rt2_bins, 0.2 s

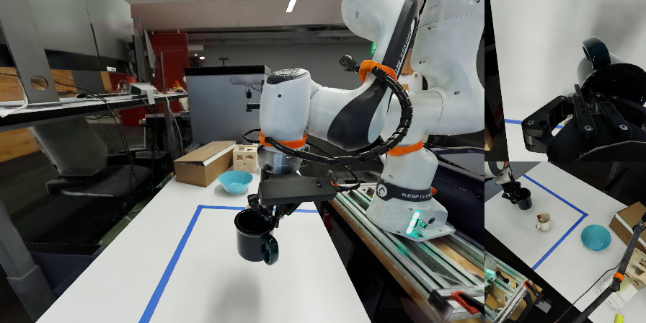R 401 83 174, 0 -15 -99, 100 4 -1, 13. Camera 498 482 496, -5 -93 -36, -100 6 -1

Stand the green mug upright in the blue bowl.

0 130 122 133 128 128 128 254
